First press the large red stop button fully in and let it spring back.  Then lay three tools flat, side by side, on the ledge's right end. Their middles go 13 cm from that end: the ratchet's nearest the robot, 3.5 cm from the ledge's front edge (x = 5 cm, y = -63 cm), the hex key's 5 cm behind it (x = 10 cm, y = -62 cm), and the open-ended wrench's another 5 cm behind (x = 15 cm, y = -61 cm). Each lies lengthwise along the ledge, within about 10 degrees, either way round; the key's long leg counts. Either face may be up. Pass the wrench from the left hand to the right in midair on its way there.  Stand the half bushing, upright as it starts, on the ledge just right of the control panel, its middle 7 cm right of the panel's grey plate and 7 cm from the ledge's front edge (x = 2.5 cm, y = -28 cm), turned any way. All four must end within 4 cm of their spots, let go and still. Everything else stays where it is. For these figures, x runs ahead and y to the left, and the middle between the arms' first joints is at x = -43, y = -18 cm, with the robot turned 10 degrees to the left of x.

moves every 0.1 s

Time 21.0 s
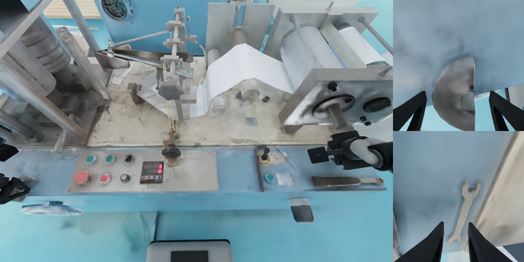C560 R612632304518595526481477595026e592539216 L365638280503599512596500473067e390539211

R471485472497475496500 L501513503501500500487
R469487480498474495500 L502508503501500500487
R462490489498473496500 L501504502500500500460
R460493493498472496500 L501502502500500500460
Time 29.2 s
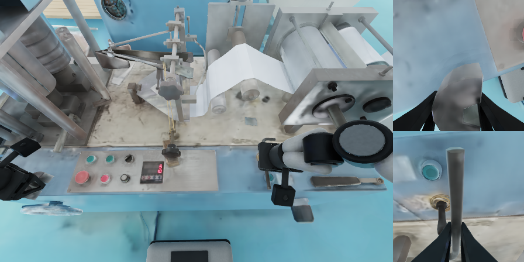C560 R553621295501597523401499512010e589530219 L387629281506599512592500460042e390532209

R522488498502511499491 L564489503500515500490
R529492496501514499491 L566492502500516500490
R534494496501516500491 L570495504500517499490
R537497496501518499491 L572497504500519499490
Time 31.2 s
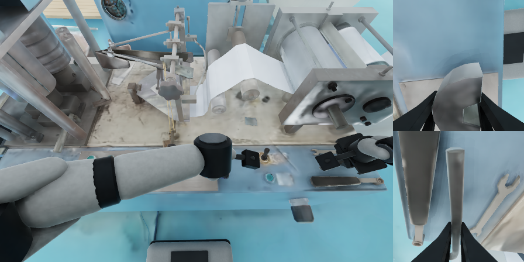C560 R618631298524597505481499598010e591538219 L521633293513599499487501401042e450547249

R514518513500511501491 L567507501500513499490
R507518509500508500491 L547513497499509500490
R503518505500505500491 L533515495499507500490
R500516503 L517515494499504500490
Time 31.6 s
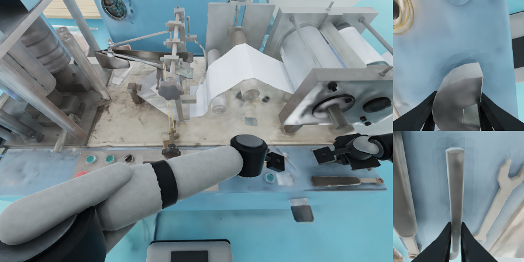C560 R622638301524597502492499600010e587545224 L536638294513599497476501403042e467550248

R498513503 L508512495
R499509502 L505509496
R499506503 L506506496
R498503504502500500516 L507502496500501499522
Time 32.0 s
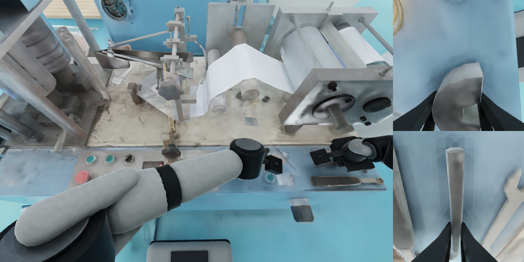C560 R622641301524597501493501600011e586547226 L536641294513599496476500403042e469552247

R499501504502500500516 L507500496500501499522
R500500503501500500513 L506500497500501500520
R500500503 L505501497
R500500503 L505500497
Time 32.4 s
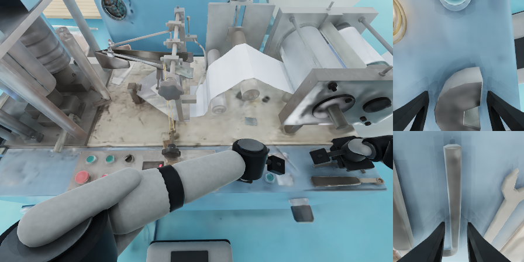C560 R622641301524597502493500600024e586548226 L538640293514599497475501403062e469551247

R499500503 L501501498
L499502500
L499502499
hold
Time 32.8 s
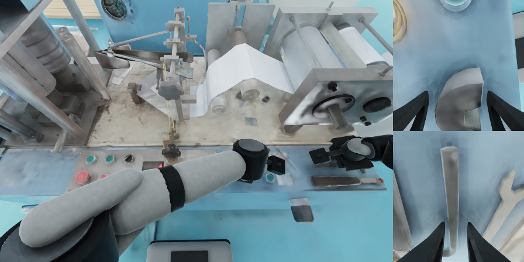C560 R622641301524597502493500600024e586548226 L538640294513599497475501403062e469551247

hold
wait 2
R500492500 L499485500
R500483500 L496470501
R496473491500500500523 L490463495500500500508
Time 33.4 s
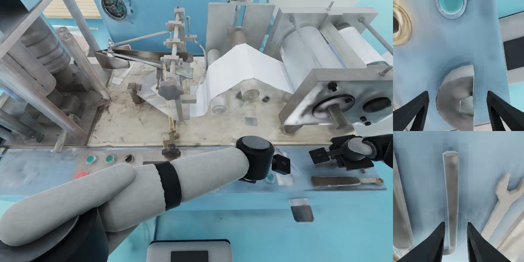C560 R620639301523597503492499600029e587545224 L538633292514599497474501403064e466548248

R494464484500501499523 L484466489500499500508
R495468478500501499540 L480476485500499501515
R496474478500502498535 L479482485500499501511
R499487485499502499522 L485491492500499501506
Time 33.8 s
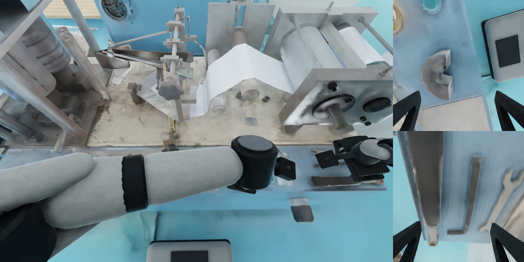C560 R616628294524597503492499600076e592534216 L534623285515599496474500403079e457543250

R501495494499501500506 L491498500
R502498498 L496501501
L496501501
L496501501
L496501501
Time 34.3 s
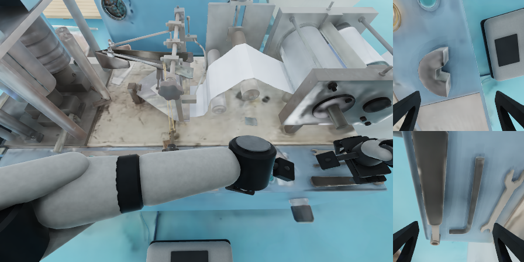C560 R616628294524597503492499600079e592533215 L532623285514599496475500403080e456542250

L497501501
hold
hold
hold
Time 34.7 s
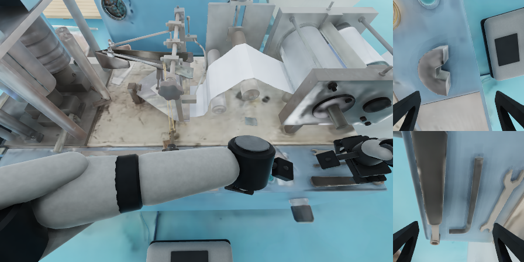C560 R616628294524597503492499600079e592533215 L532623285514599496475500403080e455542250

hold
hold
hold
hold
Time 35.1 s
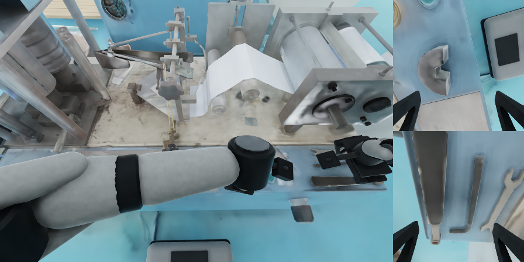C560 R616628294524597503492499600079e592533215 L532623285514599496475500403080e455542250

hold
hold
hold
hold
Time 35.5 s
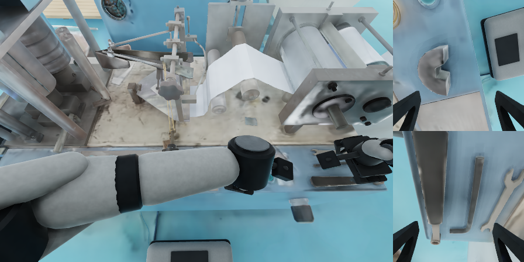C560 R616628294524597503492499600079e592533215 L532623285514599496475500403080e455542250

done
